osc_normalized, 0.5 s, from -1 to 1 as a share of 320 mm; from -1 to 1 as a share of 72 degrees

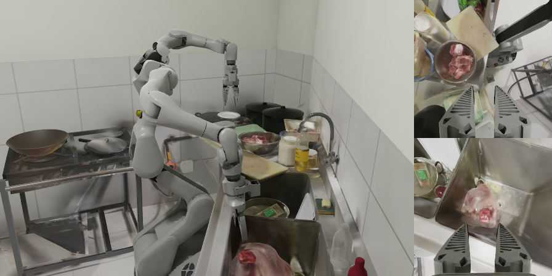R 41 -629 313, 15 0 -99, -9 -100 -1, 87. L 353 315 570, -2 -8 -100, -97 24 0, 60. Base. Camera -463 -1783 1160, 28 90 -34, 95 -30 0

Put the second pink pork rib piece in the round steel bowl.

[0.007, -0.040, -0.086, -0.001, 0.021, -0.004, -0.44, 0.000, 0.000, 0.000, 0.000, 0.000, 0.000, 0.01, 0.000, 0.000, 0.000]
